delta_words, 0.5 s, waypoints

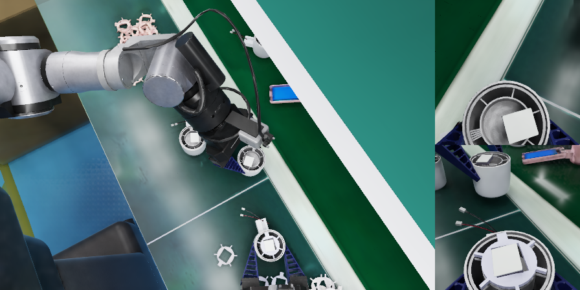R 106 685 -2, -3 31 95, 100 0 3, 60. L 72 681 183, 56 73 -38, -56 0 -83, 61. Camera 745, 0 95 30, 100 0 0

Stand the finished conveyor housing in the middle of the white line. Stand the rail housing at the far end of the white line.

R left 70 away 30 ccw 12 close 5 L right 2 down 2 near 40 cw 4 close 6
